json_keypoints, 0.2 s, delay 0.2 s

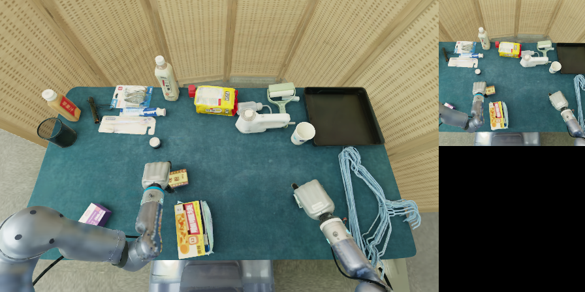R 347 -319 50, 0 0 -100, 94 33 0, 77, tips -14 80 144, -17 146 150, -25 79 87, -35 84 69, -49 88 54. L 410 169 26, 5 -17 -99, 97 26 0, 77, tips -13 70 148, -6 134 160, 12 71 98, 28 78 86, 43 82 74. Camera 267 -13 765, 36 0 -93, 3 -100 1
{"right": {"points": [347.1, -319.3, 169.8, 300.8, -335.4, 50.0, 392.3, -303.3, 49.6], "thumb": [-14.5, 79.9, 143.8], "index": [-17.1, 146.1, 150.4], "middle": [-25.3, 78.7, 86.9], "ring": [-35.3, 83.8, 68.7], "little": [-48.8, 88.1, 54.4]}, "left": {"points": [404.0, 189.2, 144.3, 456.5, 181.9, 26.2, 362.8, 156.9, 26.0], "thumb": [-13.1, 69.7, 147.7], "index": [-6.1, 133.9, 160.2], "middle": [12.4, 70.6, 98.5], "ring": [28.3, 77.8, 85.8], "little": [42.7, 81.5, 74.0]}}

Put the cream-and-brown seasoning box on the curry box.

{"right": {"points": [347.0, -319.3, 169.7, 302.6, -334.7, 49.9, 390.4, -304.0, 49.6], "thumb": [-14.5, 79.7, 143.9], "index": [-17.0, 146.2, 150.4]}, "left": {"points": [402.8, 189.1, 135.4, 434.1, 175.9, 17.3, 382.2, 162.5, 17.2], "thumb": [-12.6, 79.5, 138.4], "index": [-3.2, 121.8, 160.1]}}
